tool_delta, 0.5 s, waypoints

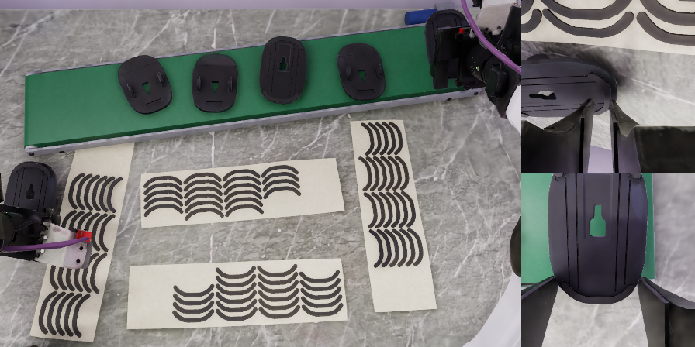R 363 761 536, -9 63 77, 99 -3 14, 78. L -374 830 254, 6 95 29, -17 30 -94, 16. Camera 863, 2 92 39, 100 -2 0

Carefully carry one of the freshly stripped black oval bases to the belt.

R497494536502509502487 L499500500499500500500
